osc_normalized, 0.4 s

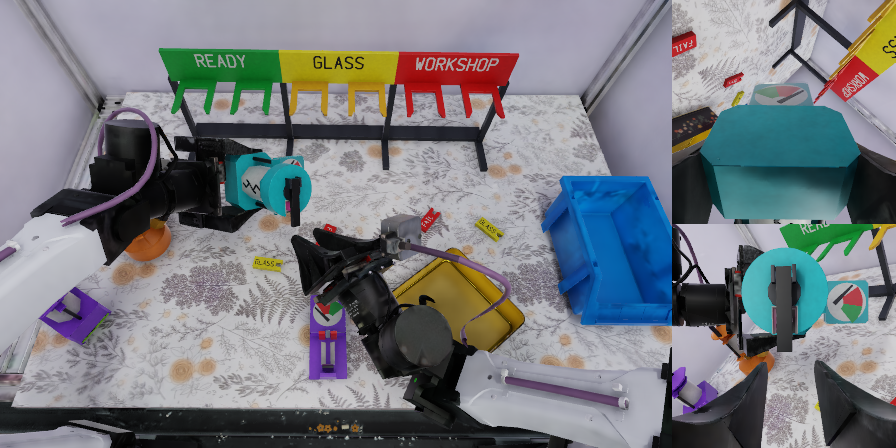R 268 38 232, 86 49 17, 51 -73 -46, 35. L 388 138 196, 64 -49 -59, 69 1 73, 82. Camera 14 7 708, 50 0 -87, 1 -100 1

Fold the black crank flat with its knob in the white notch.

[0.000, -0.005, 0.022, 0.007, 0.014, -0.004, 0.27, 0.000, 0.000, -0.002, 0.000, 0.000, 0.000, 0.18]
